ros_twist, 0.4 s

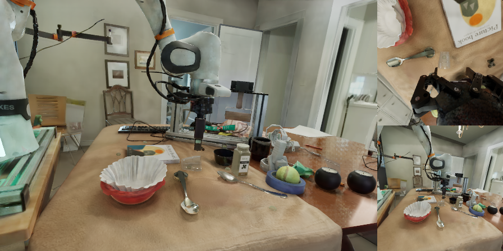R 523 -127 82, 0 0 -100, 53 85 0, 88. Camera 202 -651 284, 46 86 -21, 89 -46 7

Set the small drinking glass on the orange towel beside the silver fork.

twist: {linear: {x: -0.010, y: -0.018, z: -0.048}, angular: {x: 0.00, y: -0.01, z: -0.03}}
gripper: {position: 0.088}
